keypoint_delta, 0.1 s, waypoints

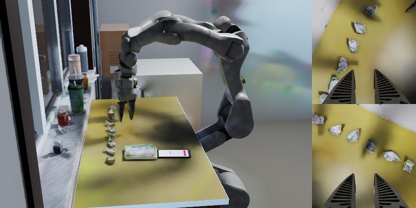R -167 710 1973, -7 100 -5, -55 0 84, 54. L -162 711 1729, -6 100 7, 83 1 56, 55. Camera 811, 0 34 94, 100 0 0

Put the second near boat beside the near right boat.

R500500500502500496497500504 L501500500506498506498500502
